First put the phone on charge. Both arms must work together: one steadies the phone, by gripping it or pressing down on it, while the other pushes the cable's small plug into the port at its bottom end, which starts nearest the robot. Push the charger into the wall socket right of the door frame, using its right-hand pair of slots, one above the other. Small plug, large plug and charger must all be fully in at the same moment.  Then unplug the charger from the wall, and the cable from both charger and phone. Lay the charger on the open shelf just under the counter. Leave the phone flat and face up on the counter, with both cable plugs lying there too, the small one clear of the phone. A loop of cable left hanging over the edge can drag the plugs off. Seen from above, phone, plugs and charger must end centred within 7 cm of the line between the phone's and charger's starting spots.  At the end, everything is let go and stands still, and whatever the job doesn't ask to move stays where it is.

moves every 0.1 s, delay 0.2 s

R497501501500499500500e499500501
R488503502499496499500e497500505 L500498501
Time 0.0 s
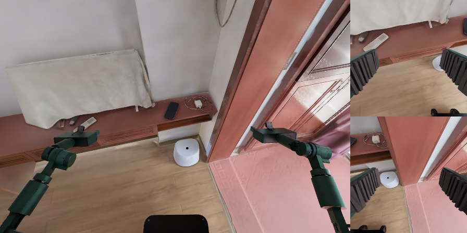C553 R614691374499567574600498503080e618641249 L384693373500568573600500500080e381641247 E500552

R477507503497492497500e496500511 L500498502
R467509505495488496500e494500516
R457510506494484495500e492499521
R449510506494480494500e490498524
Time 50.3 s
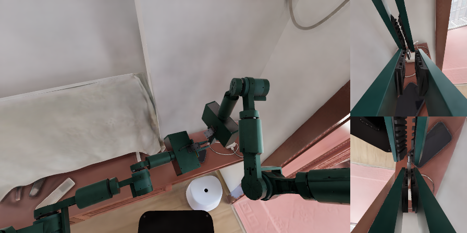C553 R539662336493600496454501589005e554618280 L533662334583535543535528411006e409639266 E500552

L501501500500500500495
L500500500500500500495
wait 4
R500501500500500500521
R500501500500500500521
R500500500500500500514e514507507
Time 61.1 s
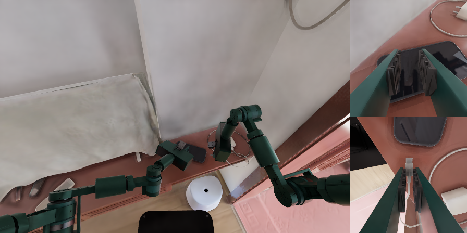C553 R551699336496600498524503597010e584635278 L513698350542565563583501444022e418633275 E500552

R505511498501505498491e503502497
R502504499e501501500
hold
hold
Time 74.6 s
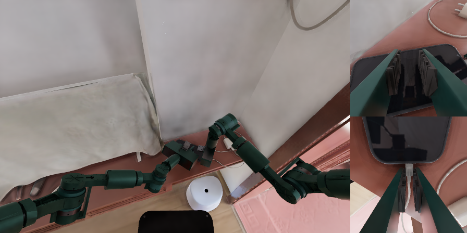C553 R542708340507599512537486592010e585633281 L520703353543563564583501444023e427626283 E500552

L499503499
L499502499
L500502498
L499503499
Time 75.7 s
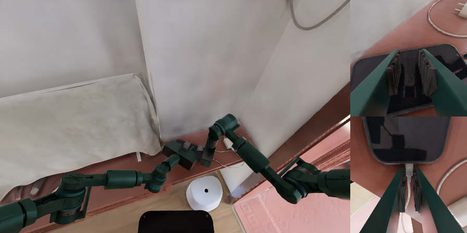C553 R542708340507599513537486592010e585633281 L520703353543563565583502444023e427626283 E500552

L499502498
L499502498
L499502499
L499502499
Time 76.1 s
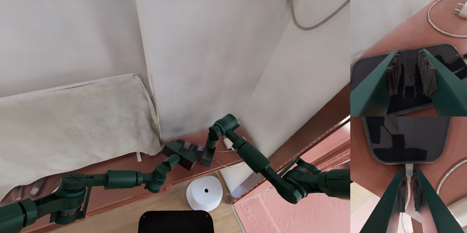C553 R542708340507599512537486592010e586633281 L520703353543563564583501444023e427626283 E500552

L500502499
L500503499
L500502498
L499502498
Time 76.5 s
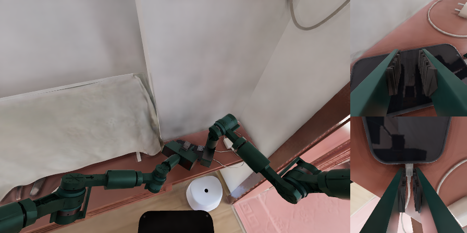C553 R542708340507599513537486592010e586633281 L520703353543563564583502444023e427626283 E500552

L499502499
L500502499
L500503499
L500502498
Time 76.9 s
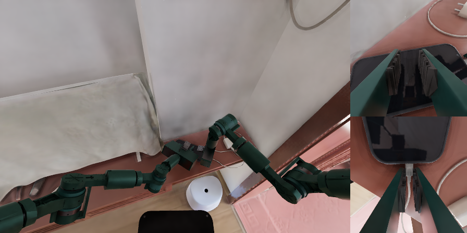C553 R542708340507599513537486592010e585633281 L520703353543563564583502444023e427626283 E500552

R499501500 L500502498
R499500501 L499503499
R499500501 L499502499
L499502499
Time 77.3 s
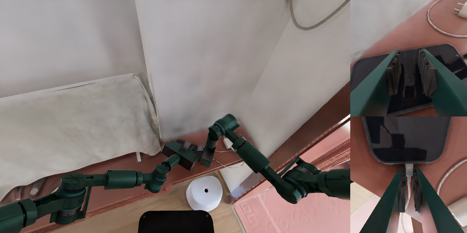C553 R542708340507599512537486592010e585633281 L520703353543563564583502444023e427626283 E500552

R498500501 L500502499
R498500501 L500502498
R498501501 L499503498
R497500501 L499502499
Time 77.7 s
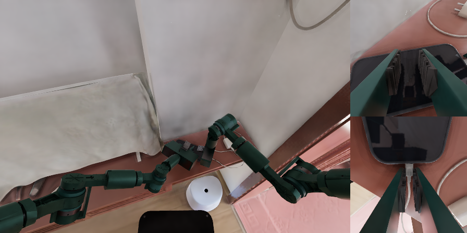C553 R542708340508599512537486592010e585633281 L520703353543563564583502444023e427626283 E500552

R498500501 L500502499
R498500501 L500502499
R498500501 L500502498
R498500501 L500502498
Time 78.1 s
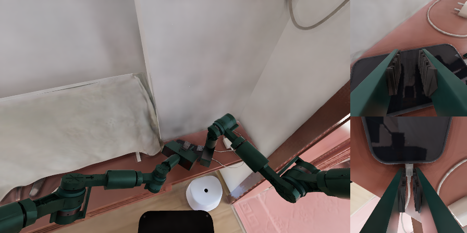C553 R542708340508599512537486592010e585633282 L520703353543563565583502444023e427626283 E500552

L500502499
L500502499
L500502498
L500502498
L500502499
L500502499
L500502498
L500503498
L500502499
L500502498
L500503498
L500502499
R500500500501500500515 L500502498
R501500499501500500515 L500502498
R500500499500501500509 L500502499
L500502498
R502496499 L500502498
R502490498 L500502499
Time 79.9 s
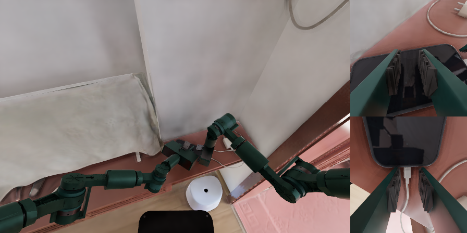C553 R540707341507599514537485592024e585633282 L520703353543563565582502443023e427626283 E500552

R503488498496500502540 L500502499
R504488498492501503540 L500502498
R503494500495501502532 L500502498
R502493500497501501521 L499502499
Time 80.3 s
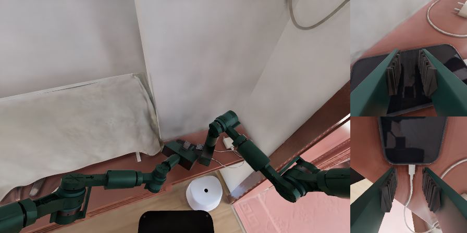C553 R541701340503600508538492592050e585632283 L520703353543563564582502443023e427626283 E500552

R502490498496501501510 L499502499
R503489499495501502500 L500502498
R503488499495501502500 L500502499
R502493499 L500502499
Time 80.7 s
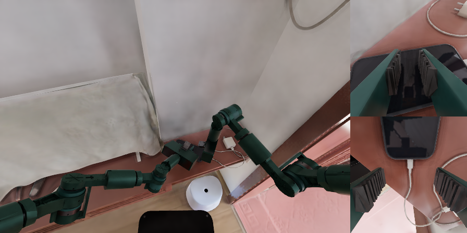C553 R541697339501600501539499592066e585631286 L520703353543563564582502443023e427626283 E500552

L500502498
L499502499
L499502499
L500502499
